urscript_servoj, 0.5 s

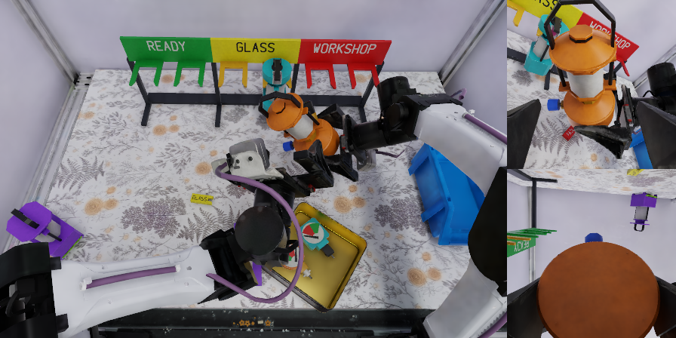R joints 4 111 83 -47 -52 102, 392 -115 166, 10 80 -59, -99 4 -11, 87. L joints -68 99 56 53 -61 -23, 309 -53 264, 99 -10 10, -14 -83 54, 98. Camera 14 7 708, 50 0 -87, 1 -100 1
servoj([0.0765, 1.9360, 1.4499, -0.8158, -0.9025, 1.7823]) # right
rq_move(30) # right
servoj([-1.1795, 1.7224, 0.9710, 0.9334, -1.0600, -0.4048]) # left
rq_move(1) # left

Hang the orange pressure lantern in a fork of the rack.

servoj([0.0624, 1.8815, 1.3793, -0.8389, -0.9588, 1.7892]) # right
rq_move(134) # right
servoj([-1.1714, 1.7954, 1.0470, 0.8859, -1.0567, -0.5044]) # left
